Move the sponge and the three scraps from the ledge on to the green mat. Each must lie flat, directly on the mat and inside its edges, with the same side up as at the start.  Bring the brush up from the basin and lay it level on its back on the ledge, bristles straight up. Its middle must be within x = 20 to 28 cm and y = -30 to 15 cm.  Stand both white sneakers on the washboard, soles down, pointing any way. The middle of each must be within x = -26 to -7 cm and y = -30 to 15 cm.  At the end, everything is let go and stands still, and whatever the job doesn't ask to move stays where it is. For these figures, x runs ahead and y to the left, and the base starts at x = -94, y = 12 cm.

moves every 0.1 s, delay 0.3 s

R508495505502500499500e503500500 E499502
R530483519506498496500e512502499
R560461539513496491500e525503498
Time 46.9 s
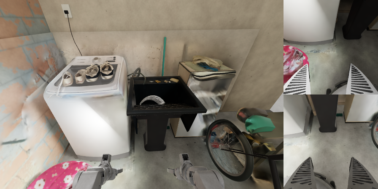C533 R555717344497588548600502502119e549608229 L444716344501588547600498501119e434608229 E500533

R586435556519492485500e538502497
R595406566523487480500e549500496
R591376569526481475500e559496497
R551417541516486483500e538496497
R536405536514482479500e541492499
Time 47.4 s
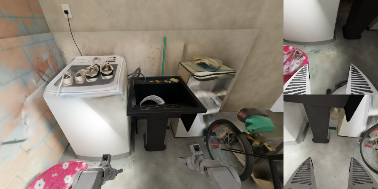C533 R585692366505573568598483511119e561608229 L444716344501588547600498501119e434608229 E500533

R527367541517471469500e557485501
R518398530513479476500e543487501
R493405517510476472500e544482502
R476385509509467459500e556472504
R459373501507460447500e566460510
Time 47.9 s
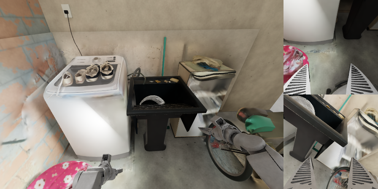C533 R605641386502549587577444530119e583604229 L444716344501588547600498501119e434608229 E500533

R448405485501462443500e561454514
R453430476499468440500e553451515
R463450471498474441500e544450516
R475461472498479445500e536451517
R487468476499485450500e527455517
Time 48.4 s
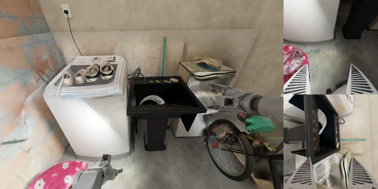C533 R591590385487546588492411545119e609588233 L444716344501588547600498501119e434608229 E500533

R494472481500489458500e520462515
R497477487501493469500e513471512
R499486493501496481500e507483508
R499495497500498492500e503493504
hold
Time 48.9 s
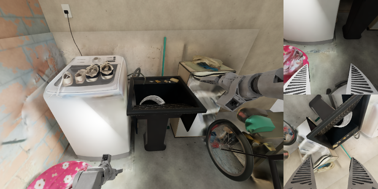C533 R583570373507550586416457532119e624568241 L444716344501588547600498501119e434608229 E500533

hold
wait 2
L495501497e498500498
L481506489498498500500e493498494
L460512476496496500500e485496489
L442517462495494499500e478493482
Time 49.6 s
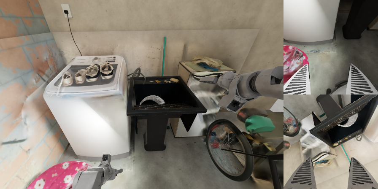C533 R583569372509550586412463530119e625564242 L444716344501588547600498501119e432608228 E500533

L424518450494493500500e471489476
L409512443493492500500e466484473
L396502439494490500500e461479471
L386489437496489501500e459473469
L381473439498490502500e457466468
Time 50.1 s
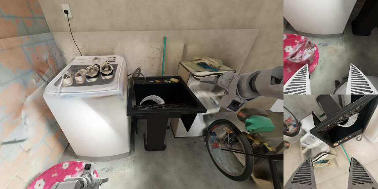C533 R583569372509550586412463530119e625564242 L417722328497591541599498511119e424604221 E500533

L379454447500491503500e457460470
L381434458503492503500e458455473
L388416472506494504500e460450477
L400401486508497504500e462447482
L415387502510500505500e465445487
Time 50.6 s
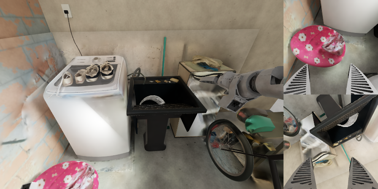C533 R583569372509550586412463530119e625564242 L358707301488592538595500530119e404589206 E500533

L432376517511503505500e469444492
L453372529512507505500e473445497
L474371539513510504500e478448501
L493376546513512503500e482451505
L510382549513514503500e485456508
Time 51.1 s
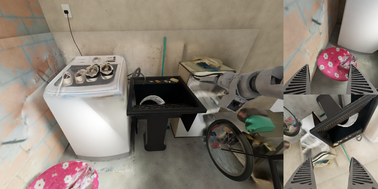C533 R583569372509550586412463530119e625564242 L313651301480582554594501533119e387563198 E500533

L523393547511515503500e488461509
L532407542510514502500e491466510
L536423537508513501500e493472510
L534440528506511500500e494478510
L528457521504509500500e496484508
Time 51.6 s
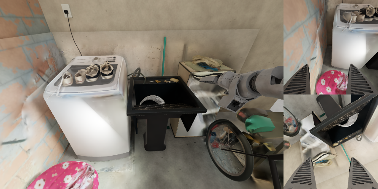C533 R583569372509550586412463530119e625564242 L314584325492563577599500510119e379541201 E500533

L518477512502506500500e498491505
L508492505e499496502
L503498501
L502499501
L502498501
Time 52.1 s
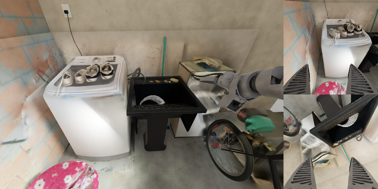C533 R583569372509550586412463530119e625564242 L325566334501558581600501498119e377533204 E500533

L502499500
L502499500
hold
B505498500
B509496501
B514495502
B517493502
B519492503
B520491503
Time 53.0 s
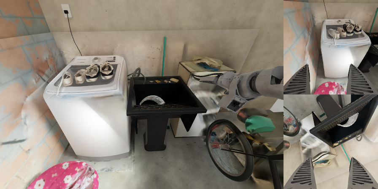C533 R583569373509550586412463530119e625564243 L325565334502558581600501497119e377532204 E500533

B520490503
B521490503
B521490503
B521491503
B520491503
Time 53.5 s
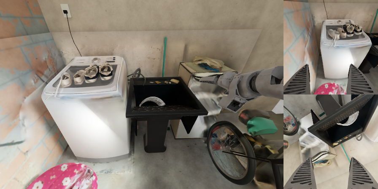C533 R588567371508550586412463529119e631563241 L331564329501558581600501498119e384531200 E500533

B520491504
B520491504
B520490503
B520490503
B520490503
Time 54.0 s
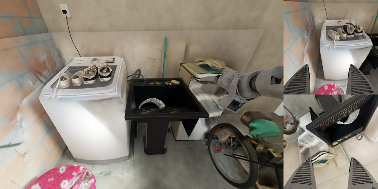C533 R586571374509550586412463530119e628567244 L328567335502558581600501498119e381535205 E500533

B520490503
B521491503
B521491504
B521491504
B521490504
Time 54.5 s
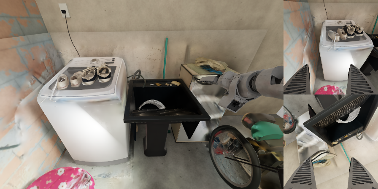C533 R586571375509550586412463530119e628567245 L329568337502558581600501497119e381535207 E500533

B520490503
B520490503
B520490503
B520491503
B520491503
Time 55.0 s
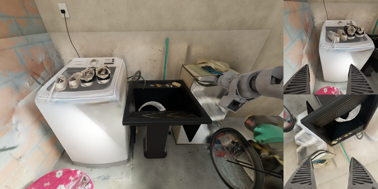C533 R586567378507550587412463528119e631563248 L330564333500558581600501500119e385531204 E500533

B520491503
B520491504
B520490503
B520490503
B521490503
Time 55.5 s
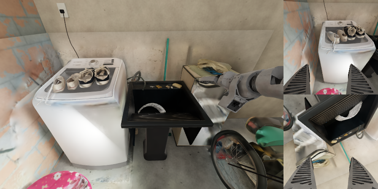C532 R586568376508550586412463530119e629564246 L329565336501558581600501498119e382532206 E500533

B521490504
B521491504
B521491503
B520491503
B520490503
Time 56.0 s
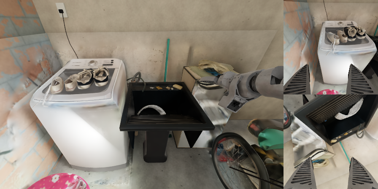C533 R586569375508550586412463530119e629564245 L329565335501558581600501498119e381533205 E500533

B520490503
B520490503
B520490504
B520491503
B520491503
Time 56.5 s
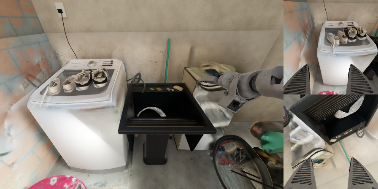C533 R584570375508550587412463529119e629565246 L328566333500558581600501499119e382534203 E500533

B520491503
B520490504
B520490504
B521490504
B521490503
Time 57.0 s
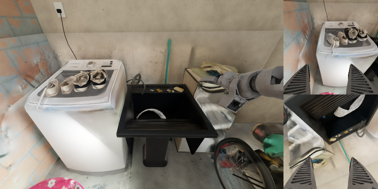C533 R583570380508550586412463530119e626566250 L326566339501558581600501498119e379534209 E500533

B521491503
B520491503
B520491503
B520490503
B520490503
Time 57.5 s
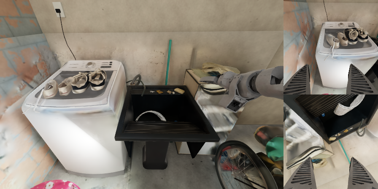C532 R586569373508550586412463530119e629564243 L329565332501558581600501498119e382532203 E500533

B520490504
B520490504
B520490503
B520491503
B520491503
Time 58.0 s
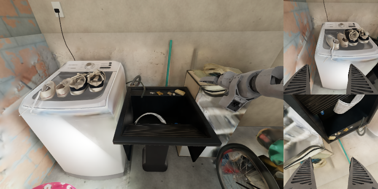C533 R586569374508550586412463530119e630565244 L329566333501558581600501498119e382533204 E500533

B521491504
B521491504
B521490503
B520490503
B520490503
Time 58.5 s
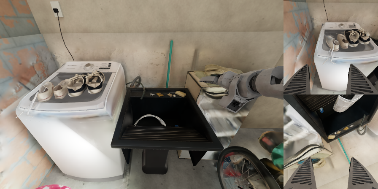C533 R587569377508550586412463530119e630565247 L329566336501558581600501498119e382533207 E500533

B520490503
B520490503
B520490503
B520491504
B520491504
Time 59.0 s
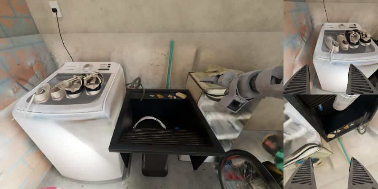C533 R585568376509550586412463530119e627564246 L327565338502558581600501497119e379532208 E500533

B520491504
B520490503
B520490503
B520490503
B520490503
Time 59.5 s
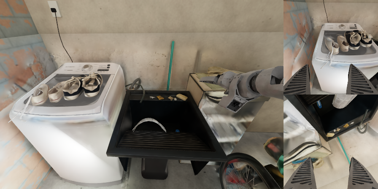C533 R586570376507550587412463529119e630565246 L329566332500558581600501499119e384533203 E500533

B520490503
B521491503
B521491503
B521491504
B520490504
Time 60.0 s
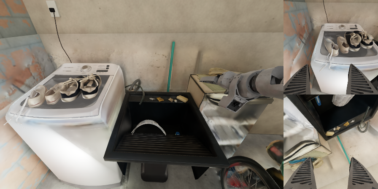C533 R587568376509550586412463530119e629564246 L329565337502558581600501497119e381532207 E500533

B520490503
B520490503
B520490503
B520490503
B520491504
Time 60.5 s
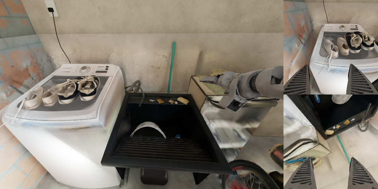C532 R585569375507550587412463529119e629565246 L328566332500558581600501499119e383533203 E500533

B520491504
B520491503
B520490503
B520490503
B520490503
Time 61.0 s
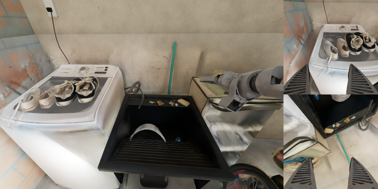C533 R590569375509550586412463530119e633564245 L333565335502558581600501498119e386532206 E500533

B520490503
B520490503
B520490504
B520491504
B520491504
